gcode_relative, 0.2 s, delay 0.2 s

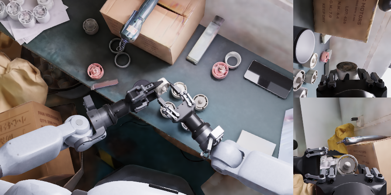R 412 58 165, 58 81 -1, 81 -58 -10, 52. L 414 63 166, 69 -72 -6, 24 15 96, 52. Camera 110 34 1329, 22 5 -97, 24 -97 0

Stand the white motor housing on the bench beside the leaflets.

T1 G91 G1 X-0.4 Y-0.3 Z-0.2 A-0.2 B-0.1 C0.0 S11.8
T2 G91 G1 X-0.5 Y-0.3 Z-0.5 A0.0 B0.0 C0.0 S17.4
